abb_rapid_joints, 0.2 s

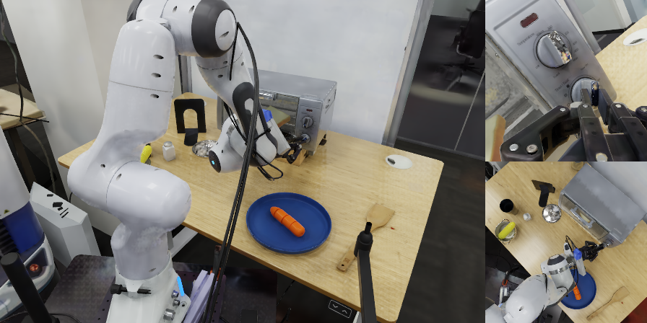R joints -21 23 -3 -136 -153 117 23, 554 -351 116, 65 -74 -14, -68 -51 -53, 15. Camera -505 -272 736, 82 9 -56, 11 -99 0
MoveAbsJ [-20.9,23.1,-3.5,-135.9,-153.1,117.3,22.9], vmax, fine, tool0;
g_MoveTo 15.0;

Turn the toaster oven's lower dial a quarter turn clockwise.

MoveAbsJ [-21.2,22.9,-3.2,-135.8,-152.8,117.9,24.4], vmax, fine, tool0;
g_MoveTo 0.0;
